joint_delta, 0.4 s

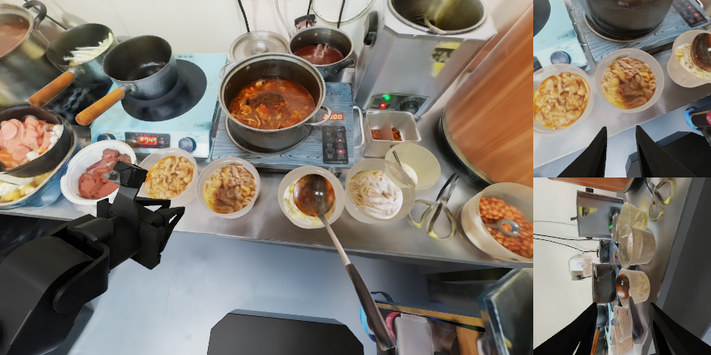R joints 28 28 36 -141 -101 -28 -50, 230 -160 179, 96 -7 -27, -28 -11 -95, 49. L joints 17 -51 -35 123 47 26 -57, 406 231 188, 66 -25 -71, -35 -94 0, 27. Camera 303 49 552, 43 7 -90, 9 -100 -4

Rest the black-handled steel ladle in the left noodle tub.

R500499496496496501500501 L500500500500500500500501
